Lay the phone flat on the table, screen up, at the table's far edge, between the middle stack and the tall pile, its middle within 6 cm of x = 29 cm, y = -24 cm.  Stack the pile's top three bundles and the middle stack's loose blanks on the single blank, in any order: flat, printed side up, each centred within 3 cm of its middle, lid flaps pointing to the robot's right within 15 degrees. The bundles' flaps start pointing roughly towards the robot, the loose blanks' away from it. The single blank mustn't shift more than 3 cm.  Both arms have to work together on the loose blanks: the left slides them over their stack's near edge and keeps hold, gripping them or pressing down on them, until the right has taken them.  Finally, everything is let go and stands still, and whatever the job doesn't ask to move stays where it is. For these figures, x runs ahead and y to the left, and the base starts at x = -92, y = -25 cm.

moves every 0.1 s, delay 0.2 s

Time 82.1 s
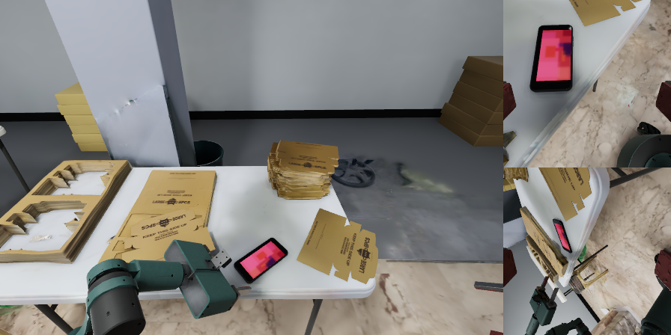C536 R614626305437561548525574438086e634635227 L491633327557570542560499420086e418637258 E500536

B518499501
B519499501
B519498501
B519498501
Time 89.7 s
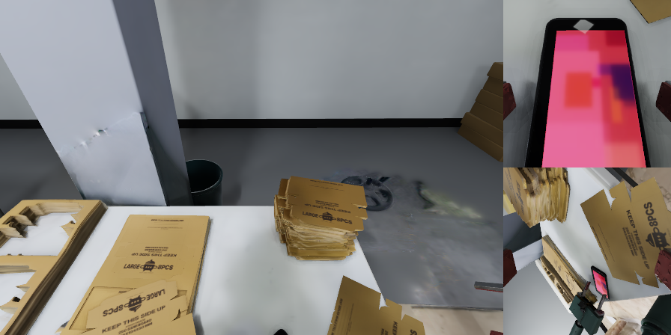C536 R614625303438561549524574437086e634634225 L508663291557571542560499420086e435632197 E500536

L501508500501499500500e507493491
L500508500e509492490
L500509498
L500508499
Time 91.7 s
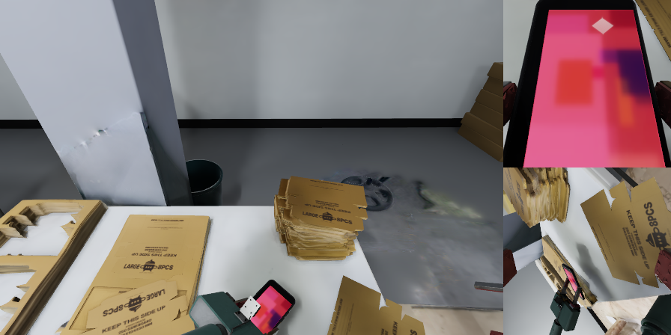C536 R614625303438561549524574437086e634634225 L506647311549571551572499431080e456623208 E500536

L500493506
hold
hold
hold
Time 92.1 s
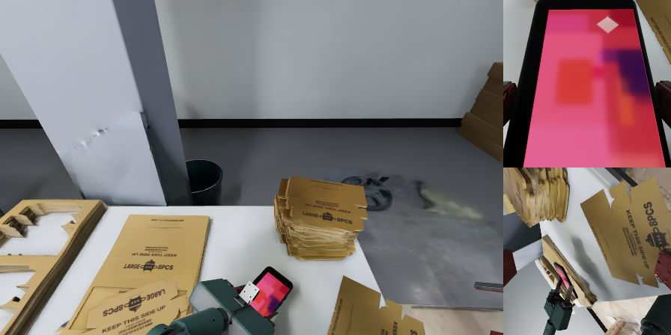C536 R614625303438561549524574437086e634634225 L505643315547571552574500433080e457623212 E500536

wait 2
Le491509508
Le481517515
Le478519518
Le476519521
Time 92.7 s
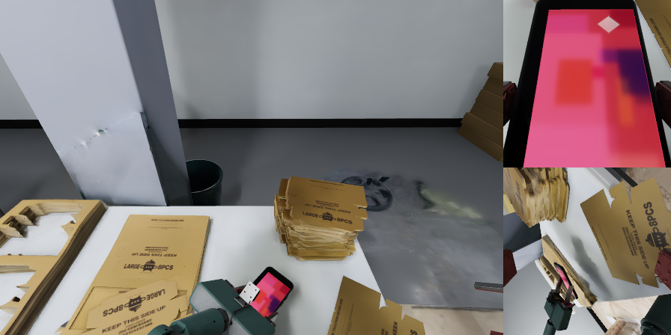C536 R614625303438561549524574437086e634634225 L505643315547571552575499433080e455625214 E500536

L499500502
L498501501
L498501500
hold
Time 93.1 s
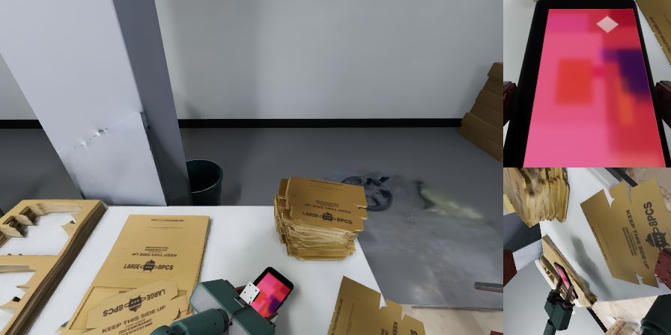C536 R614625303438561549524574437086e634634225 L505643315547571553574500433080e450630218 E500536

hold
hold
hold
hold
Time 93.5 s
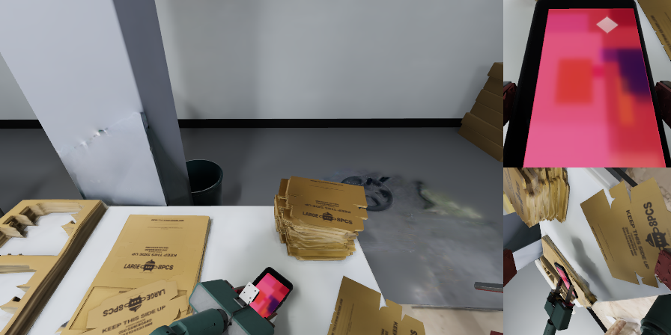C536 R614625303438561549524574437086e634634225 L505643315547571552574500433080e448631219 E500536

hold
L500502503500499501490e500500503
L498506514501497502490e501500509
L495510528502495504490e501500518
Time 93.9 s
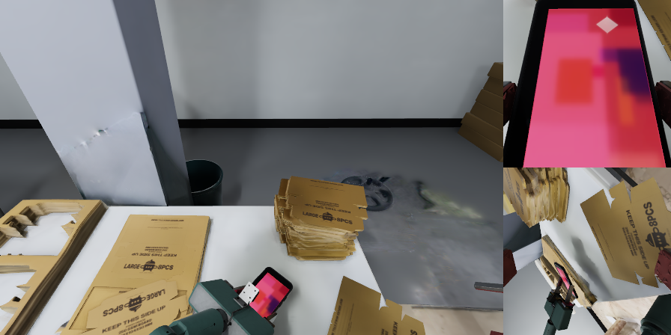C536 R614625303438561549524574437086e634634225 L505643316547571553575500434080e448631221 E500536

L492514541502493505490e501500526
L489516552503492506490e501498533
L487517559504491506490e501496537
L483517564504489505490e501493540
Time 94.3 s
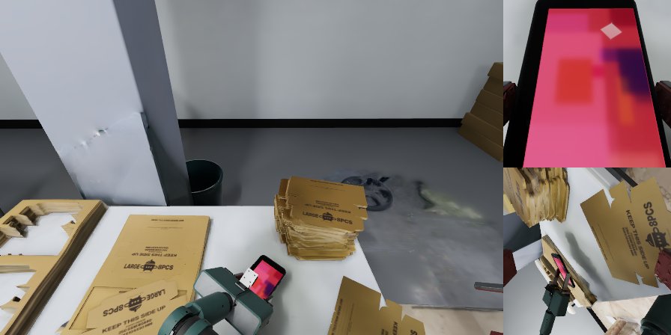C536 R614625303438561549524574437086e634634225 L502648329538572558580506440080e448631228 E500536

L481516567503489504490e501489543
L480515566502489502490e502486544
L481514562501489500490e502482543
L484510557501490499490e503479541
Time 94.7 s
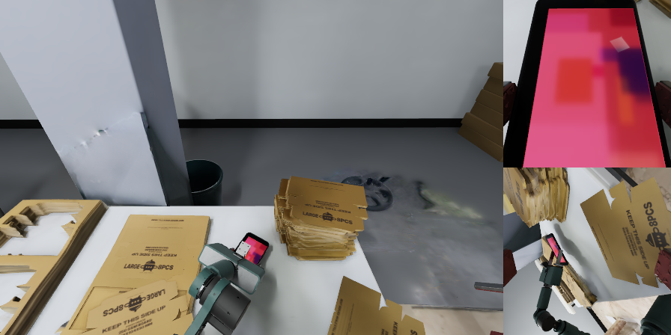C536 R614625303438561549524574437086e634634225 L494659360521572566589514456080e449626247 E500536

L488508549500492497490e503478537
L493505541499493495490e503477533
L499502534499494494490e503477529
L503501526499496494490e503479523
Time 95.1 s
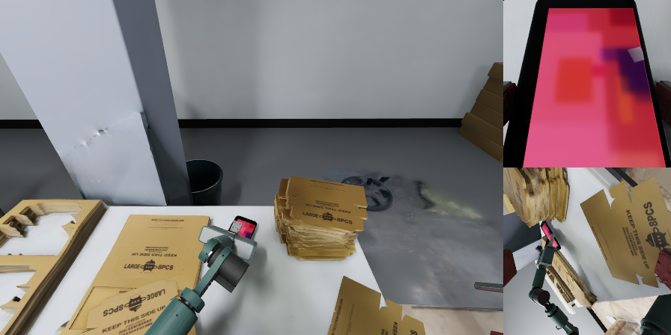C536 R614625303438561549524574437086e634634225 L489664381516572568595509469080e450618263 E500536

L505499519499497494490e503482518
L506499512499498495490e502487512
L504499506e502492507
L501499503e501497502
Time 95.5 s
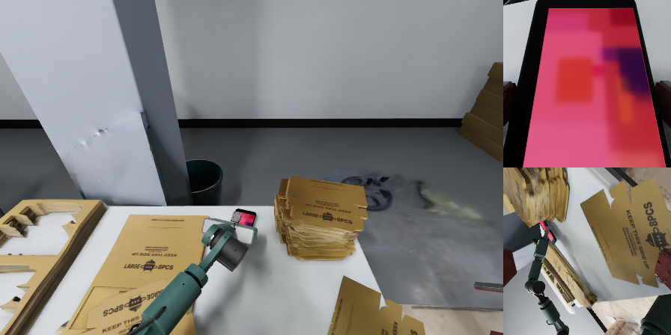C536 R614625303438561549524574437086e634634225 L491665389519572567596500473080e451610271 E500536

hold
hold
hold
hold
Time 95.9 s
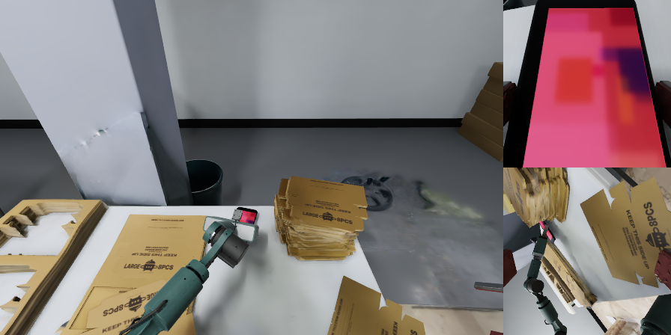C536 R614625303438561549524574437086e634634225 L492665389519572567596500473080e451609272 E500536

L499504500
L499507500
L500508500
L500508500
L499508500
L499509500
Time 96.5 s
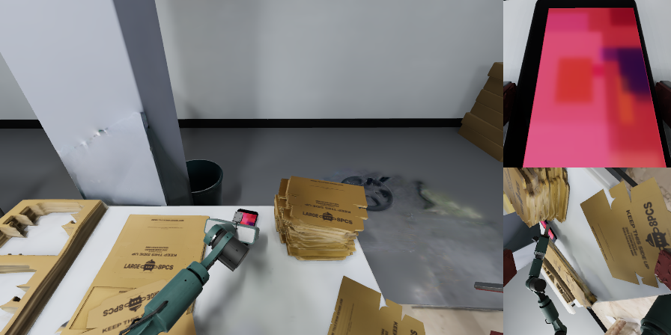C536 R614625303438561549524574437086e634634225 L492668389519572567596499473080e451609273 E500536

L500505500500499500514
L500501500500499500507
hold
hold
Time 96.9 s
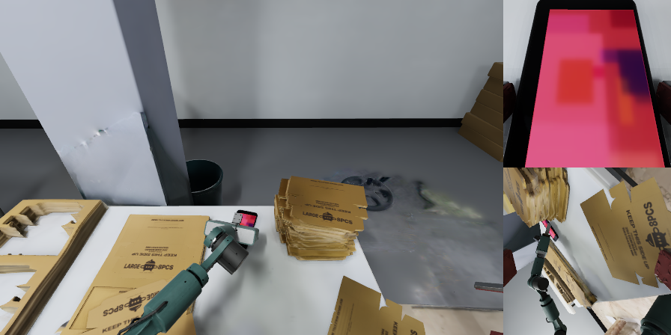C536 R614625303438561549524574437086e634634225 L492669390519571568597499475087e450609273 E500536

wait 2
L500486500
L500471500
L498468496500504499500
L494469493500507499500
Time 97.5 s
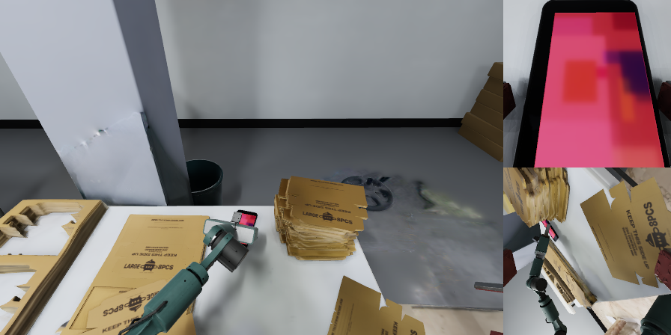C536 R614625303438561549524574437086e634634225 L491663390518571568597500474087e451610272 E500536

L489478486500511499486e497514488
L485484481500516499486e488521489
L484486478499517499486
L484485479500517499489
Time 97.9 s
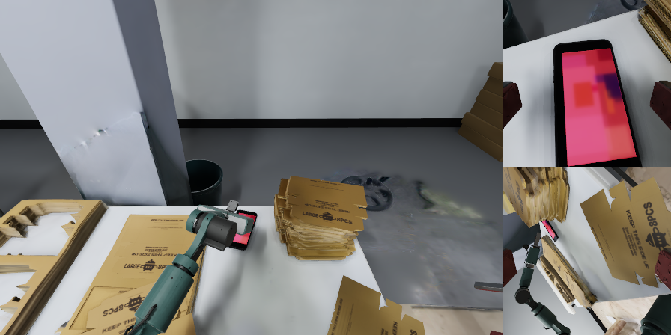C536 R614625303438561549524574437086e634634225 L487651385531570564590499457075e452613268 E500536

L483485480500516498486
L482485480500516499489
L482484480500517499486
L483484480500518499489
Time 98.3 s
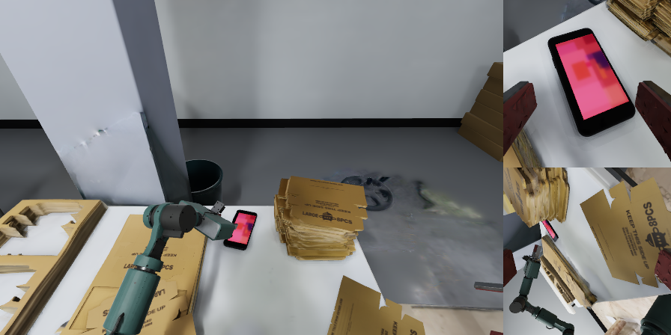C536 R614625303438561549524574437086e634634225 L481645377546570555578498437059e445618267 E500536

L482483482501517500486
L483483481500517499489
L482483481501517499486
L482482481501517499488
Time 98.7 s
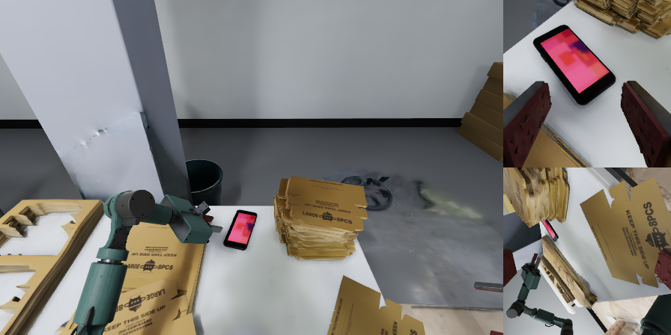C536 R614625303438561549524574437086e634634225 L472637367561569539556498417040e435620273 E500536

L482483480500518500486
L481482481501518500489
L481482481501517499486
L482482481500517499489
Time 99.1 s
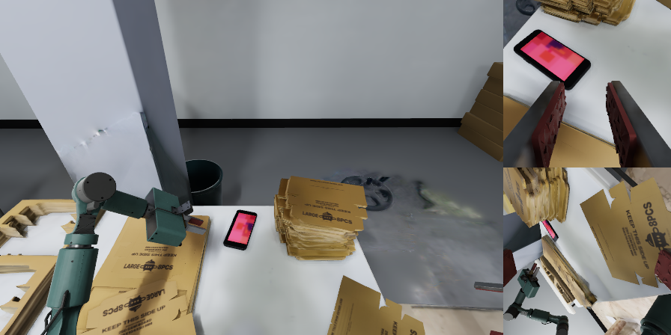C536 R614625303438561549524574437086e634634225 L464630358570568522531499405021e425618280 E500536

L482482481500517499487
L482482481501517499489
L489490489501510500500
L497497498
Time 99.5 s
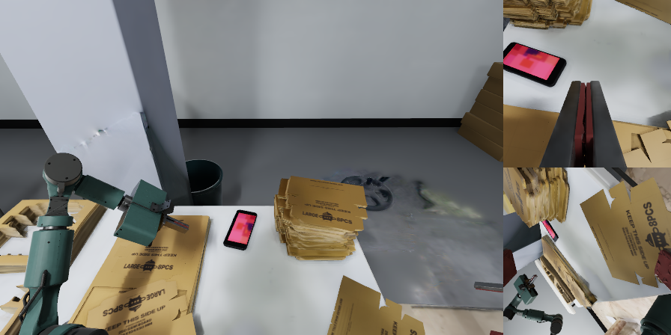C536 R614625303438561549524574437086e634634225 L457622349575566503505500400000e417615286 E500536

hold
hold
L494509499500499500500e492507495
L480533495501498500500e470524481
L465558484502498500500e446539462
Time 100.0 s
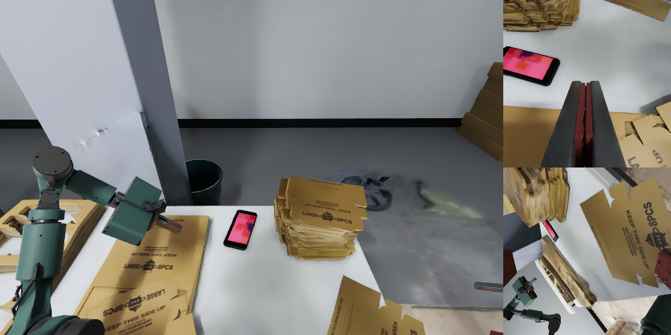C536 R614625303438561549524574437086e634634225 L455622349575566502503500400000e410617284 E500536

L460571468e432541446
L463570454498501501500e429532438
L471558450496502502500e439519444
L484535463497502501500e461508462
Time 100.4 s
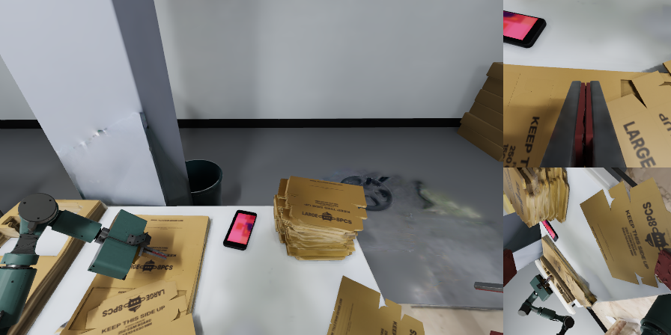C536 R614625303438561549524574437086e634634225 L440649337575566505505501400000e391628269 E500536

L493515484e485502484
L498503497
hold
hold
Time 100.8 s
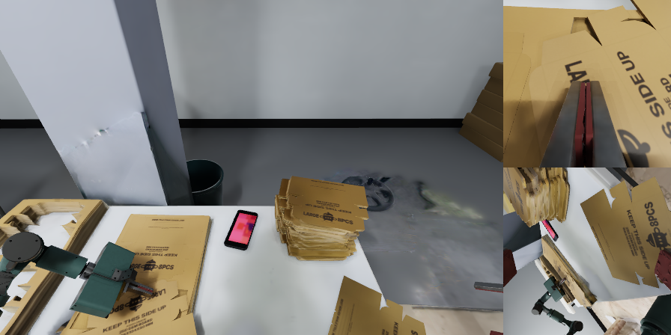C536 R614625303438561549524574437086e634634225 L435658328574567502504499400000e378632257 E500536

hold
R480486500
R460472501
R455469501500500500500
R455469500
R474482500
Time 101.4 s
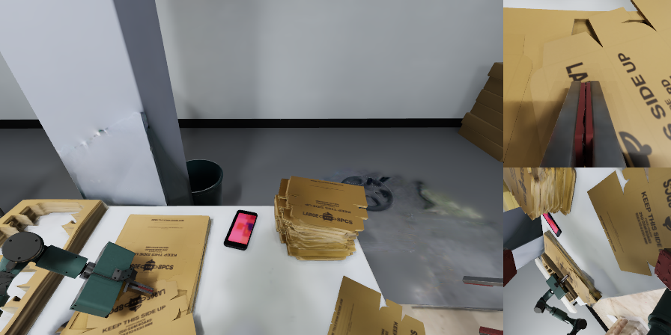C536 R601617303438562548524573436086e634634231 L435658328574567502504499400000e378632257 E500536

R494496500
hold
hold
hold
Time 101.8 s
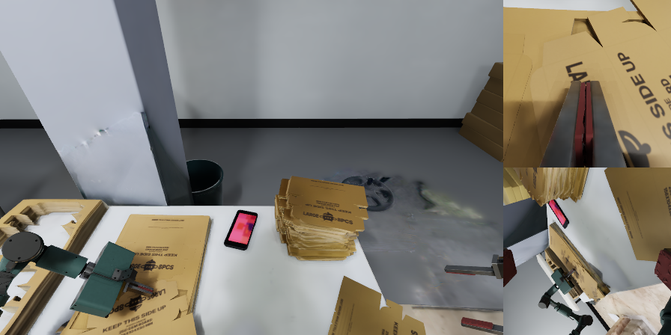C536 R593612304438561548524574437086e634633237 L435658328574567502504499400000e378632257 E500536

R499500502499501501500e499500500
R495500505498502504500e497501501
R490501510496503508500e493503502
R485502515493505512500e490504504
R479503519490506515500e488505505
R474504523487507517500e485505506
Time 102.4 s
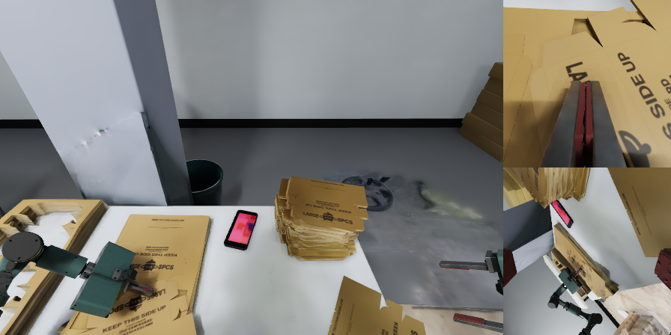C536 R591612307435558548515572433086e632634237 L435658328574567502504499400000e378632257 E500536

R470506527485508520500e482506506
R466508529483509522500e478507505
R462509531480510523500e476506506
R457512533478510523500e474506507
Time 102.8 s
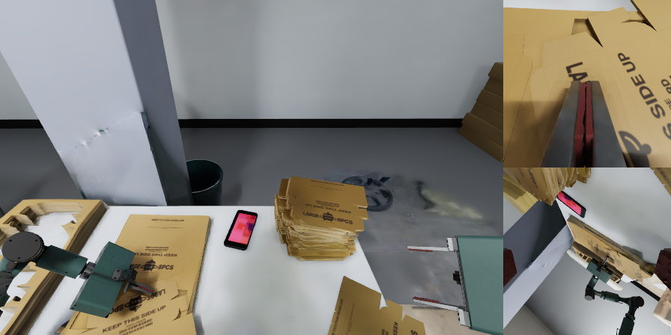C536 R577615319424547545483553417086e624636240 L435658328574567502504499400000e378632257 E500536

R452515533477510523500e471505506
R448516532475510524500e469505505
R444519531473510523500e468504505
R440521528473510522500e467502505
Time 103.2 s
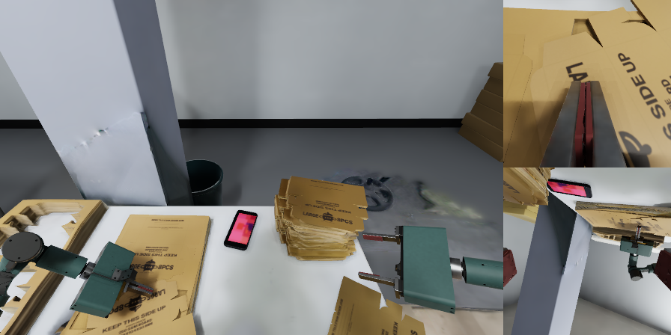C536 R560620332417535543459515410086e613638242 L435658328574567502504499400000e378632257 E500536

R436522524473509521500e466501504
R434524520472508520500e466499504
R432524515472508519500e465498504
R430523510473508517500e465497502
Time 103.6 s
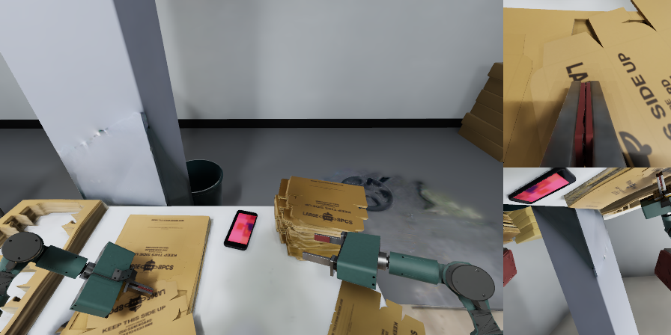C536 R530631345413524544450456426086e597639245 L435658328574567502504499400000e378632257 E500536

R429521505474507516500e466495502
R432519500476506515500e467494502
R433517496477505513500e467493501
R437514493479505512500e469492501
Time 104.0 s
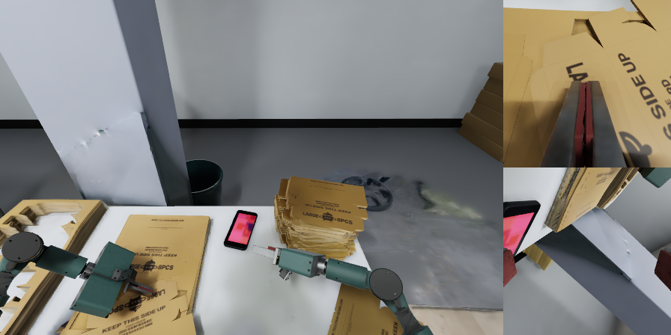C536 R500641348413520545459419457086e583637246 L435658328574567502504499400000e378632257 E500536

R441512490481505511500e472492499
R444509488483504510500e473491499
R450506487486503508500e476491499
R457505487488503507500e479492499
